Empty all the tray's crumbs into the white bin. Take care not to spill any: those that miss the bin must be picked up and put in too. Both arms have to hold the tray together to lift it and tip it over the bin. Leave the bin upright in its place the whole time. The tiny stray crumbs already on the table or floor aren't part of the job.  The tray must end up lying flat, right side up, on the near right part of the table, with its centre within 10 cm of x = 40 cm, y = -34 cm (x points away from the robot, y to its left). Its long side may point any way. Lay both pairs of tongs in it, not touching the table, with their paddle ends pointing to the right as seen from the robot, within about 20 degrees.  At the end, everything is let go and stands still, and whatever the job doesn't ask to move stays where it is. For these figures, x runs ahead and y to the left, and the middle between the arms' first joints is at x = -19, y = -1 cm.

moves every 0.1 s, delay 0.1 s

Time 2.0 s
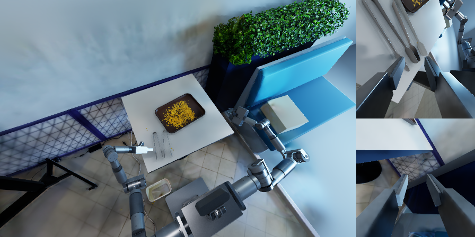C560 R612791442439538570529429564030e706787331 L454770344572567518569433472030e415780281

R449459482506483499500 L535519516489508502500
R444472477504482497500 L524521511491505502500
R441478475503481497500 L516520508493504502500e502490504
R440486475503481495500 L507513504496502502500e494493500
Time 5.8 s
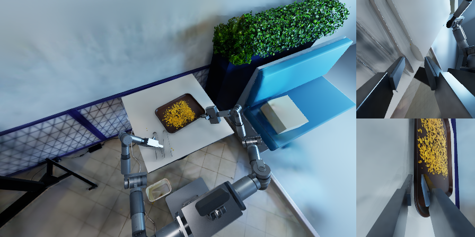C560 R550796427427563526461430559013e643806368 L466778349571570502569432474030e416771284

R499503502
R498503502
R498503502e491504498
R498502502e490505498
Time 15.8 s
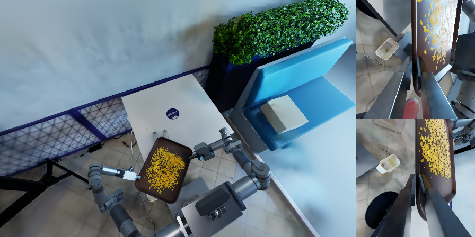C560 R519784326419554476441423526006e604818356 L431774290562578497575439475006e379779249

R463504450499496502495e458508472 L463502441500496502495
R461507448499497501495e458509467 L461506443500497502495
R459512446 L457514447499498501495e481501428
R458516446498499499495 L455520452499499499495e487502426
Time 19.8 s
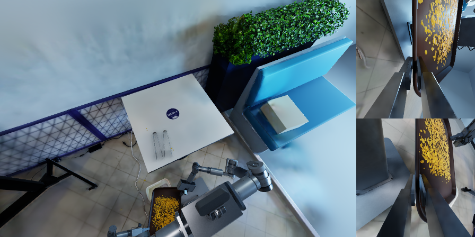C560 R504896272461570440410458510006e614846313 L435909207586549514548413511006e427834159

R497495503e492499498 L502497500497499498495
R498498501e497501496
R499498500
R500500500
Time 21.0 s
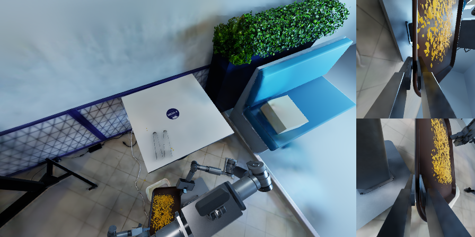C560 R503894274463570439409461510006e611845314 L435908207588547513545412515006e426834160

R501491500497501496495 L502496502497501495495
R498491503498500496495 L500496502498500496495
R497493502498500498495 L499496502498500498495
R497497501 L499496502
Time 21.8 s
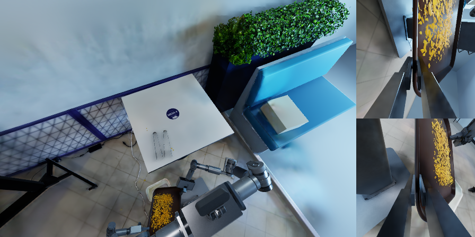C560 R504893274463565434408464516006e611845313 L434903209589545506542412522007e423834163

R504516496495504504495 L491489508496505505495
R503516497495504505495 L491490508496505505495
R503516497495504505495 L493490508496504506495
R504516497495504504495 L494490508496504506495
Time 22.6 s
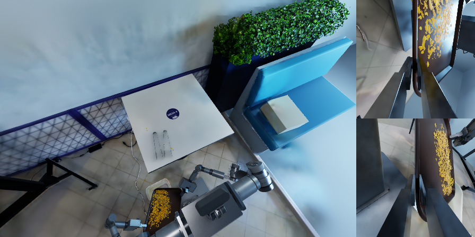C560 R505903272449550430416456530006e619848304 L429895214583555491555422529007e419834166

R500502499496500502495 L499488503497501502495
R499501500496500502495 L500487503497501502495
R499500501496500502495 L501487502497500502495
R499500501496499501495 L501487502497500502495
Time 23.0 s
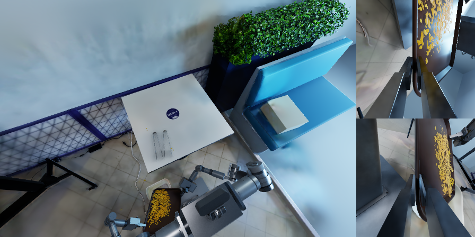C560 R504904272447544428417455534006e617848303 L429890215581557487558425533007e418834166

R499500503495498501495 L502487502496499502495
R498499505495498501495 L503487502496499501495
R496499506495498501495 L503487503496498500495
R496499505495498500495 L502487503496498500495e490494496
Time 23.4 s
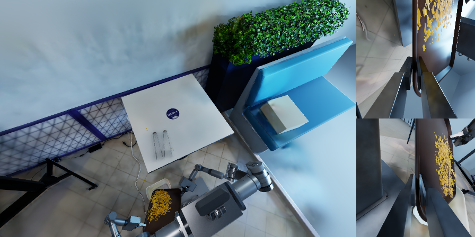C560 R504904273448537423417457535006e614847304 L430884215580557484558429540006e418834166

R495498504495498500495 L500487504496499500495e485491497
R495497503495499500495 L497487502495500501495
R495496502496500500495 L495489504496501500495
R496495500496500499495 L493491506496501498495
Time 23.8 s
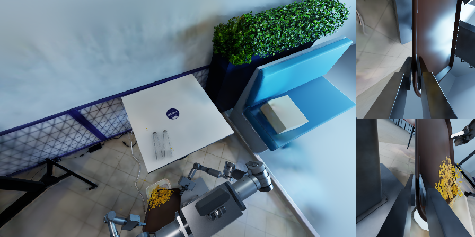C560 R503903274450532420416460536006e608846306 L430879217581556482557432546006e413831167

R496495498495501498495 L491491507496502498495e476490508
R496494498496502498495 L490491507496503498495e472487508
R496494496496503498495 L487491505496504499495
R496495495495503499495 L487491508496503499495
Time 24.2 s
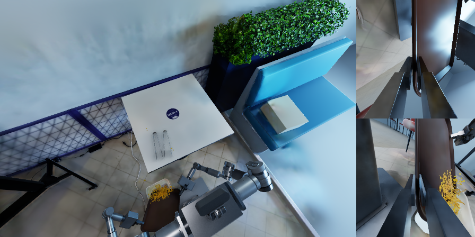C560 R502901274449528419416464540006e606846306 L427875220582552476557434549006e405828171

R496495494495503499495 L487491510496504498495
R495495495495504498495 L486491511496504498495e473486519
R496495494494505499495 L486488514495504499495e470482521
R497494493493505499495 L485484515493506500495
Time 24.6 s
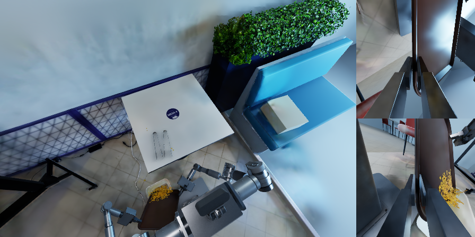C560 R500899272445523420418469547006e606846303 L422871223582548468557436551006e397825179

R498493493492505499495 L487482518493506500495
R498493494492505500495 L489481520494505500495e477484532
R499493495492504500495 L490481521493505500495e475480531
R498491495491504499495 L489480519493505500495
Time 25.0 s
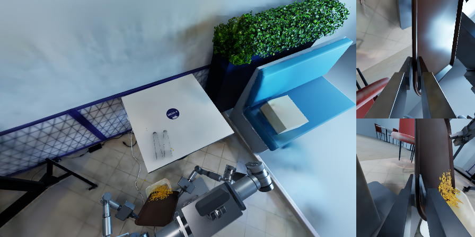C560 R499896270439515422421475556006e608847298 L418864230579543457561441553006e388820192

R498490497491504500495 L491479520493505500495
R499489498492504500495 L493479521493504500495e484482533
R499487500491503500495 L495476525492503500495e483477535
R500485502489502500495 L495472526491503501495
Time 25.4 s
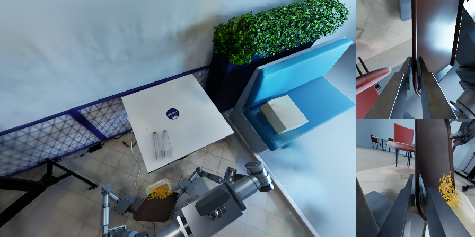C560 R498891269435505424425483564006e608847295 L415855238577537447564448557006e382813205

R499484505489502500495 L497470528490503501495
R500483507489502501495 L499470529490502500495e492477540
R500482508489501501495 L500470529490501500495e491473539
R499481508489500500495 L498469528490501501495
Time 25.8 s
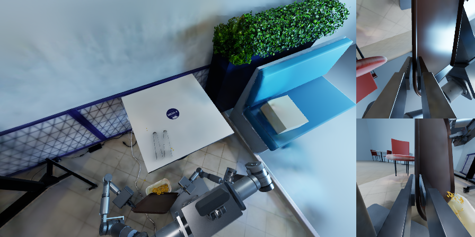C560 R498884270433492426427494568006e607847294 L414843249575528440566459563006e378806220

R500489504494500500495 L499481517495501500495
R500497501 L500495507
hold
Le497496500
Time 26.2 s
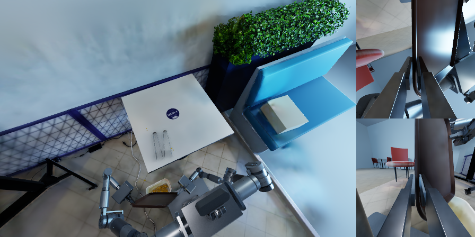C560 R497880272432486428427499568006e605847294 L414837255574525438567464565006e378801229

Le497496499
hold
hold
hold
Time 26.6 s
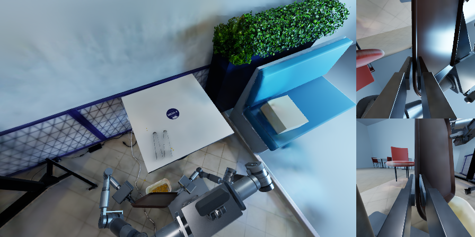C560 R497880272433487427427498568006e606847294 L414837254574524437567464565006e377800228

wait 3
R495492498505501501495 L496492492506501501495
R490483495511502502495 L491485485511502502495
R487474492514503503495 L485478479514502503495
R485470491515503503495 L483475478515503503495e473462462
R482466490516504504495 L480471477516504504495e473453461
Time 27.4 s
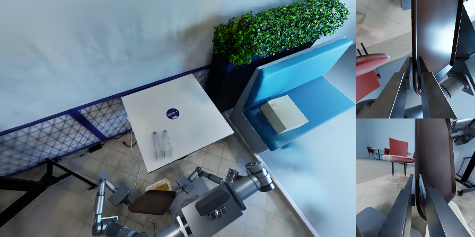C560 R493873270431497428429485569006e611848291 L410830248571536440570455556006e371794218

R480462489517504505495 L477466475517504506495
R479459488518505506495 L478463476518504506495
R478457488518505506495 L478462476518505506495
R479456487518505506495 L478461477519505507495
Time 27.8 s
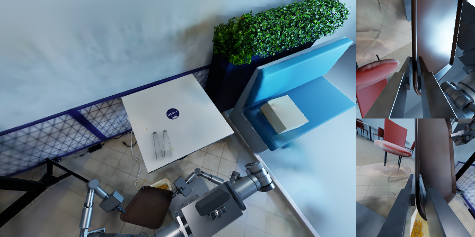C560 R484858266426511434435462566006e614848288 L402816239565555447576447538006e363777202

R478454488519505507495 L478459478519505508495e494448455
R479454490519506508495 L480457479519505508495e499446455
R481453491519506508495 L481456480519505508495
R483453493518505508495 L484458483519504508495
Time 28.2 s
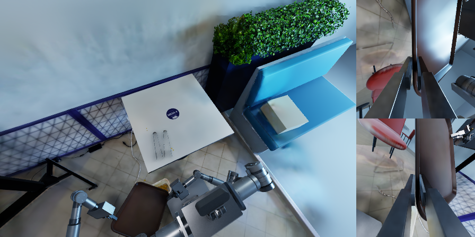C560 R475841262419521445446439558006e611848287 L394799231555574461583447516006e362758185

R484452495518505508495 L486458486518504509495
R487453499517505507495e478495512 L488460489517504508495
R490453502516504507495e476494517 L491462492517503507495
R495456508516503506495 L494465497515503506495
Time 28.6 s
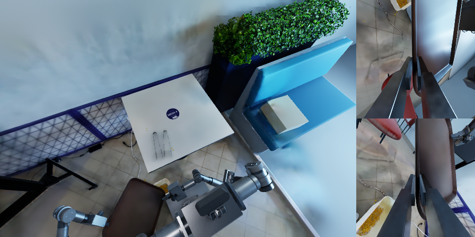C560 R469823261413525458456421543006e603846288 L389783226544587479589454495006e366742169

R498456511515503505495 L496468499514503505495
R503459518515503504495 L501475509514502503495e512483483
R507461522513503503495e475487536 L504479512513501502495
R513466531511502501495e479485549 L510488523511501500495
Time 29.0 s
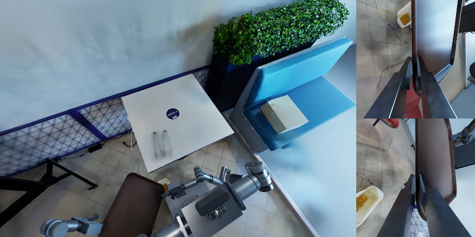C560 R469806267410529467462412527006e593842296 L389771228539592497590461481006e371733161

R517471538511501499495 L513494528509500499495e487523516
R522475546510501497495 L519502538509501496495e482531528
R525477548508501496495 L522503541507500495495
R529479552506501496495e498476559 L527507547505501494495
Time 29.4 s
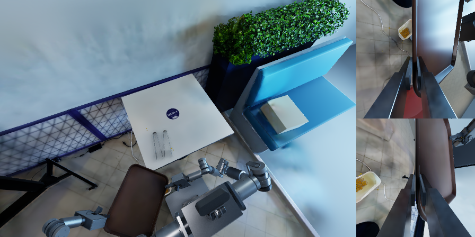C560 R477796282411536472459410516006e586836315 L395769240542590509589461476006e367740168

R533481553505501495495e505475561 L531508549504501493495
R538485556504501494495 L536509551503501493495
R540486555502501494495 L539509551501501493495
R544489553501502495495 L544508551500501493495
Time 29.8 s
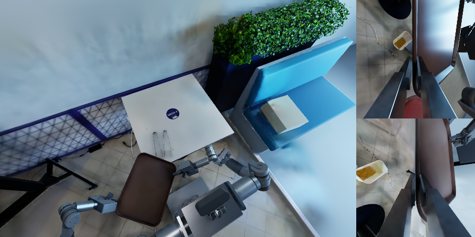C560 R492789303415545474451414512006e588827335 L408773260550586513585455473007e361753188

R547490551500502495495 L547508550499502493495
R550492548499502495495 L549509548498502493495e506528571
R552493545499503495495 L550509546497502493495e512529571
R553495542499503495495 L554509544497503494495
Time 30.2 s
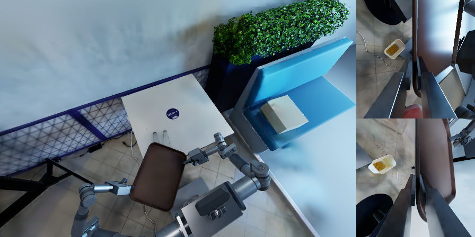C560 R512786322418552474444419515006e598822349 L426776281558581511580446473006e362762214

R554497541498502495495 L556509542497502494495
R555498541498502495495 L556508540497502495495
R555497541498502496495 L556507539497502495495e532521562
R555496542498502497495 L557504539497501496495e538522562
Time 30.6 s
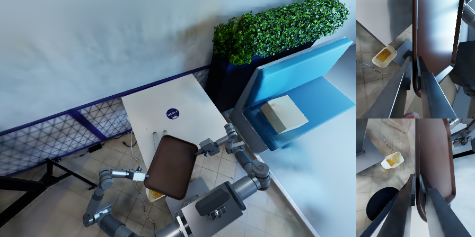C560 R535785337422557474438423518006e613818358 L448780298564577506575440474006e370769238

R555496543498502497495 L559502539498501496495
R554495544499501497495 L558502539498501496495
R553495545499500497495 L556502540498500496495
R551496547499500497495 L555503540499500497495e550513547
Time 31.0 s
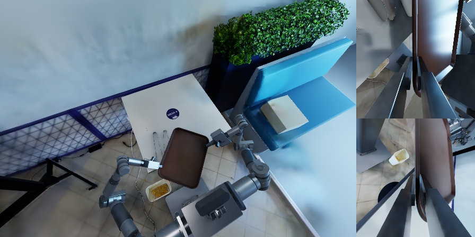C560 R557783355425560473435427520006e630813363 L470782315568573504572435475006e385775260

R550497547500500497495e552481508 L554504540499500498495e555515545
R550500547e555480505 L557504540499500497495
R552503549500500498495 L556505540499499498495
R548505548 L552506539499498499495
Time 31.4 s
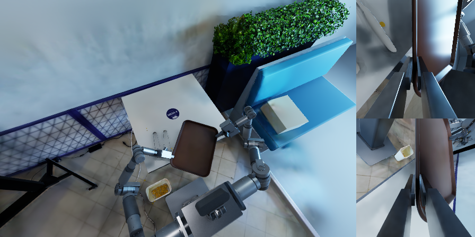C560 R578783374427562471432429519006e648806366 L491784333570571505570433476006e405778277

R544505547499500500495e536479502 L549506538e551498527
R539508544499499500495e533480501 L544507535499498500495e549497523
R536511543500499500495 L542506532
R526513539500499501495 L533509528499498501495
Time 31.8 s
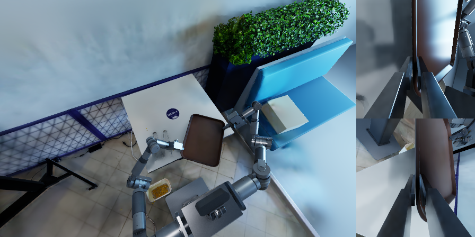C560 R595787393428562469432429517006e660799367 L509787349570571507571433478006e422776286

R519515534500499502495 L525510525499497502495
R508519530499498501495 L513516522
R499521528 L504521520499498500495
R497513516500500499495 L501520512500499498495
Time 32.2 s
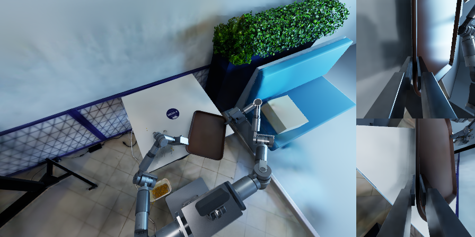C560 R601794407428561467432428515006e662795369 L518793360569572508572433481006e432773290

R499506504500500498495 L500517503500499497495
R500504500 L500511499e492504497
R500504500 L500506499e493497499
R500502500 L498503501
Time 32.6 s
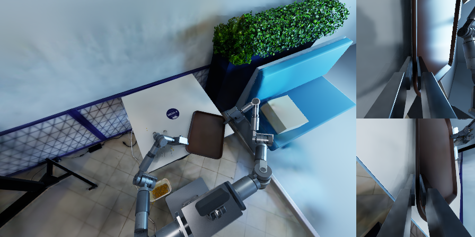C560 R601798409430563467430430515006e660794370 L518798362571570509570431482006e431776289

hold
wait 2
L500500500499500500514
L500499500500500500506
L498498500
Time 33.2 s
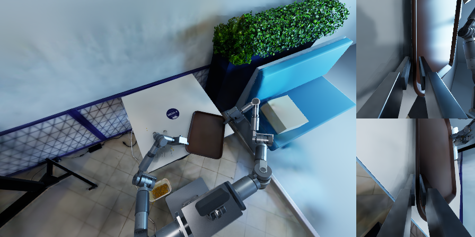C560 R601798409429563467430430515006e660794370 L517798362571570509570431482014e431775289

L497498499
L494494499499500500507
L491491499499500500507e492489500
L486484499500500500515e488487499
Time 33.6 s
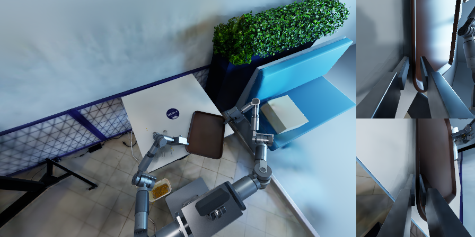C560 R601798409429563467430430515006e660794370 L516797361571570509570431482018e429774289

L480482499500500501513
R500500498500503500495 L482476498505496501509
R501500497500506500495 L485472498510492500505
R503502494500509499495 L480468495514490502500
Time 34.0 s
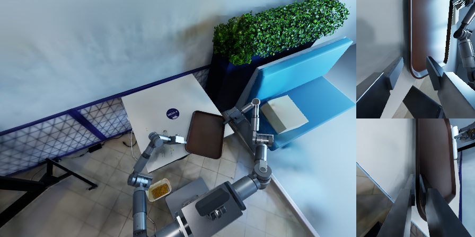C560 R600797409428563469431429517006e662795368 L510787361570570515571433481036e423771288

R503502493500511499495 L475464493515489505500
R502502491500514500495 L466468492513487508500e478503489
R502502489499516500495 L459473492512485510500e484504491
R501504486499517499495 L457480492510485510500
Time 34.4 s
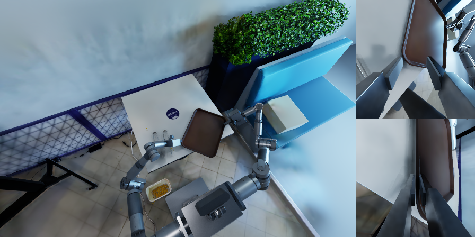C560 R600797406424563483435429529006e669801361 L498774358558570541581443483037e412771283

R499504486500518499495e531514467 L453488492507485512500
R496504485500517499495e529512467 L449495493505484514500e492499495
R495505484500517499495 L449497493505484514500e499504498
R492504485500517499495 L455503493503485512500
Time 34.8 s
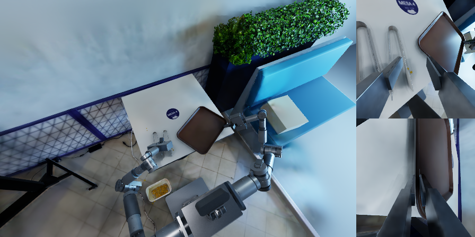C560 R599797401422563504445429545006e679807349 L477770356532574559592461499037e406770280

R491504485499517499495 L454508494503485512500
R490503487499515500495 L458515497502488510500e501518496
R490502489500512500495 L466521498501491508500e507530497
R492502492500509500495 L482522499500495503500
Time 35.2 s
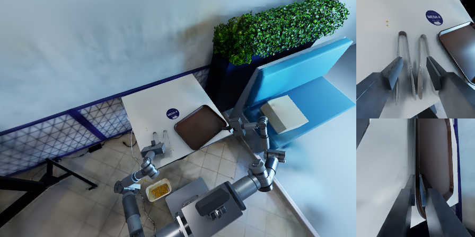C560 R595797396425563521457429557006e685810340 L458774354507574567596476516037e404774278

R493501493500507500495 L488519500500497502500
R497501496500504500514 L492511500e506516499
R500500498500501500506 L497504499e511514502
R502498499 L502501500
